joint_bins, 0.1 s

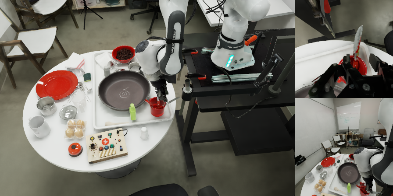R joints 11 34 7 -141 15 156 16, 335 141 157, -35 8 -93, 23 97 0, 47. Camera 513 874 1072, -7 -63 -78, -99 12 -1

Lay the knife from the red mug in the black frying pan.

128 132 128 129 129 132 127 136
